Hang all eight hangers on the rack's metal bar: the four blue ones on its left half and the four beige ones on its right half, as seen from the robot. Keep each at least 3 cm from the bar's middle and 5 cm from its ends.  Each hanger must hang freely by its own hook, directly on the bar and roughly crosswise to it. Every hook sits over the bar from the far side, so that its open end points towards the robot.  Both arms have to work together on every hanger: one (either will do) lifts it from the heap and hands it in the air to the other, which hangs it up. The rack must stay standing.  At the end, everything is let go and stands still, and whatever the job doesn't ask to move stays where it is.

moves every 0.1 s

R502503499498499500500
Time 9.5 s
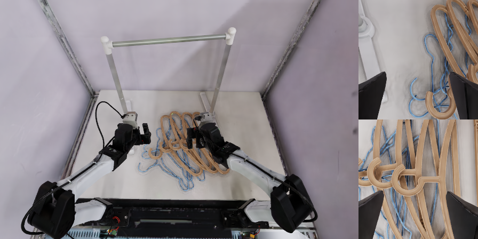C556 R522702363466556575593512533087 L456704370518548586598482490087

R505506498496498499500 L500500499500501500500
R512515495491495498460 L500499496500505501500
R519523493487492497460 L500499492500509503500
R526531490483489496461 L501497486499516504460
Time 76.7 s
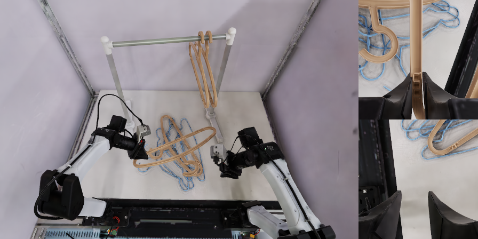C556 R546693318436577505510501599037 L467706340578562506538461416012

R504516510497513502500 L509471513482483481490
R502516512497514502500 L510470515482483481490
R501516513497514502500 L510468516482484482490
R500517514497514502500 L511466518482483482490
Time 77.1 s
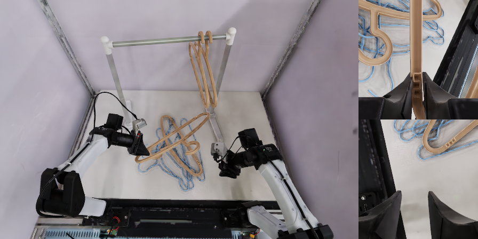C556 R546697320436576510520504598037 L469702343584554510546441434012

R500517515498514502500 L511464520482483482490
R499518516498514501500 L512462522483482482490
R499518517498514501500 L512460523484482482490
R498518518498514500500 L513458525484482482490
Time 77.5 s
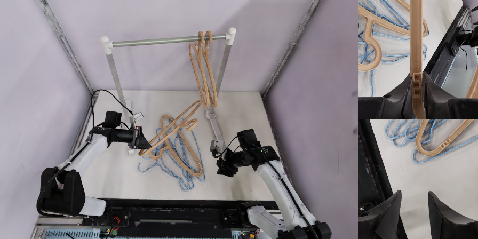C556 R545700324435575515529507595037 L472696347587546517549424456012

R498520519498515499500 L514456526485482482490
R497521519498515498500 L515454528486481482490
R496521519498515498500 L517452529487481482490
R495521521498515498500 L519451530488480483490
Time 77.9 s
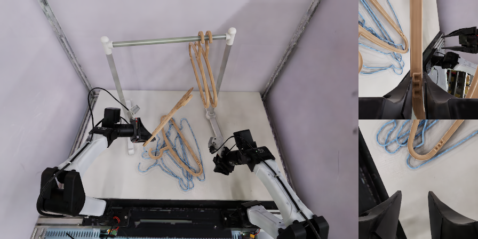C556 R543704327436575519538509592037 L476688354589538526543412481012

R494521522498516498500 L520451531489479484490
R493522523499516498500 L521451534490478484490
R492522524499517498500 L520449537492476484490
R492522525499517499500 L521448540494474484490
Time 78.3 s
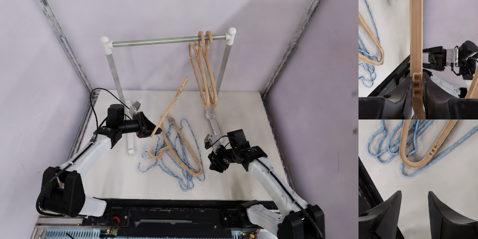C556 R539709332439576523547512587037 L483680360587533536534406505012

R491522527499518499500 L523447543495473484490
R490522528500519499500 L524447545497473484490
R488521528500519498500 L525449547498472484490
R492516523501516499500 L516459540500477488490
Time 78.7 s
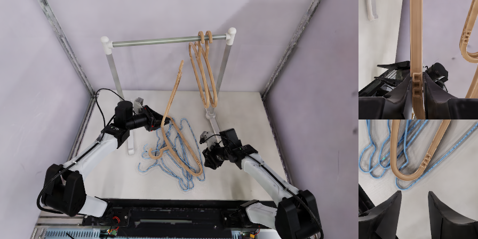C556 R535715337443577527557514581037 L493672369582528550521404520012

R492516524501517499500 L517462540501477488490
R492516525501518499500 L518462541503476489490
R491518523501517499500 L520462539505478489490
R488521527500519499500 L523460539506478490490
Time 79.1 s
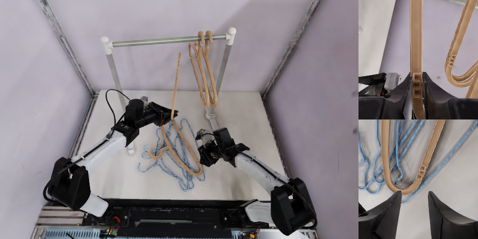C556 R531720342446578531566516574037 L501669376574527561511405529012

R486521532501522499500 L521457541507477490490
R488518530501520499500 L515458537507479492490
R486515534502521500500 L511454530508483494490
R485510539504523501500 L506451524507486496490
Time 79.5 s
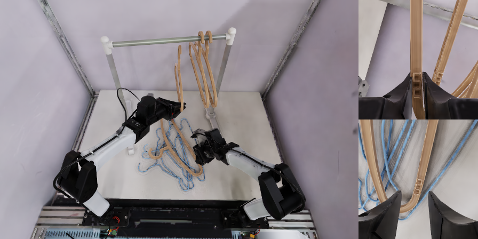C556 R527728346453582533576518563037 L509663384566524571502405530012

R485506539505521501500 L500446519507489498490
R488505532505518501500 L497445513506492499490
R494499524505514501500 L494448510507494500490
R497495519506510501500 L494451509507494500490
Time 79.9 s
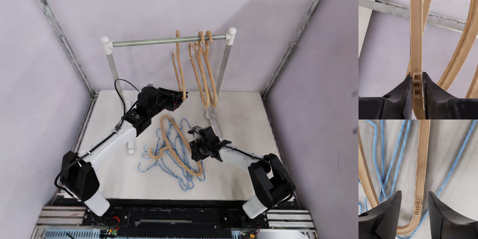C556 R524731352457582538582519554037 L510649387563519575499403526012

R499494516506508501500 L494463508507495500490
R500495514506506500500 L497467507508495500490
R500495512505506500500 L499470506509496500490
R500496512505505500500 L500467506511496500490
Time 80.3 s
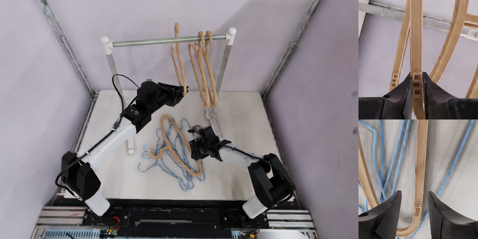C556 R523731353457582539583519552037 L510643388562517577498403524012

R500496511505505500500 L499469505511496500490
R500496511505505500500 L501472504511497500490
R500496512505505500500 L503475503511497500490
R500496512505505500500 L506476503512497500490
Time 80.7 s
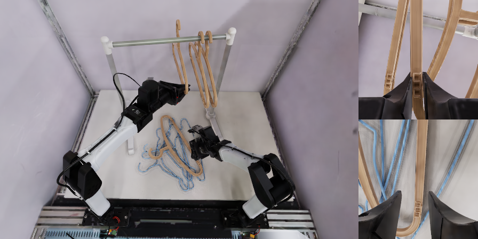C556 R523731353457582539583519552037 L512641388562516577498402522012

R500496512505505500500 L505475503512497500490
R500496511505505500500 L504474503512497500490
R500496511505505500500 L503472503512497500490
R500496510505504500500 L502472503512498499490
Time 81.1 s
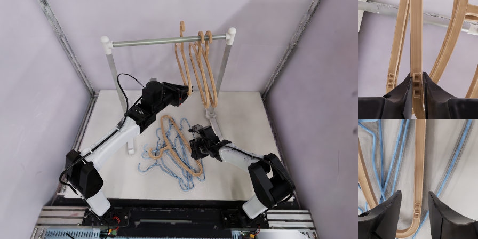C556 R523730354458581541584518551037 L515642387562516577499402521012

R500497508504503499500 L501472503512498499490
R500497507503503499500 L499473504512498499490
R500497507503503499500 L498473504511497499490
R501498507503503500500 L497472503511497498490
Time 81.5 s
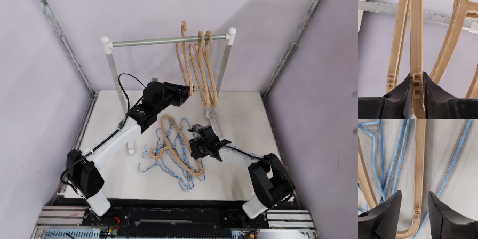C556 R523730354458581542584518551037 L516642387562516577500402520012

R501499506503503500500 L497472503511497498490
R501499505502503500500 L496472504511497498490
R501499505502503500500 L496473504511497498490
R502499505502503499500 L496473504510497498490
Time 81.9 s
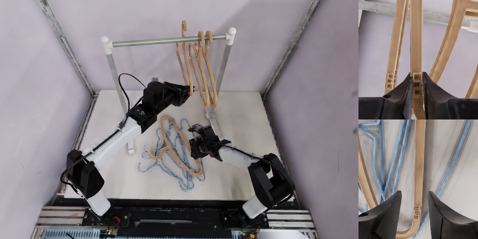C556 R523730354458581542584518551037 L516642387562515577500402519012

R502499505502503499500 L496474504510497499490
R502499505502503499500 L496474504510497499490
R502499505502503499500 L496474504510497499490
R502499505502503499500 L496474504510497499490
R501499504502502500500 L496474504510497499490
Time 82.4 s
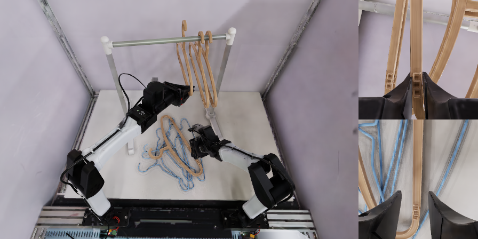C556 R524730355459581543585517550037 L516641387562515577500402519012

R500499504 L496474504510497499490
R499499503 L496476503509497498490
R499499502 L497483502507498498490
L498492501504499499490
